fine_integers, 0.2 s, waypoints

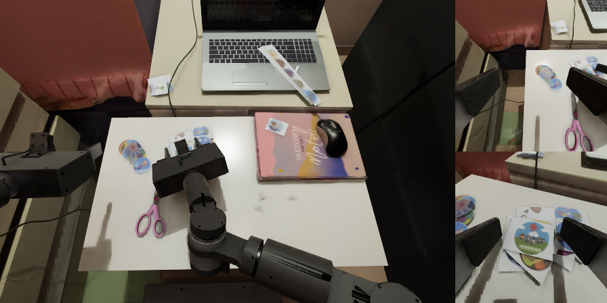R 581 66 30, 73 28 -63, 36 -93 0, 75. L 516 263 164, 67 1 -74, 2 -100 0, 86. Camera 313 -39 599, 41 -3 -91, -2 -100 2
58073,6578,3021,-26588,-4908,-12705,7490,51570,26276,16392,-29267,-248,-11298,8600

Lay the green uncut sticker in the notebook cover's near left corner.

58038,6584,2807,-26493,-5050,-12668,7522,51612,26298,16077,-29240,-240,-11163,8600
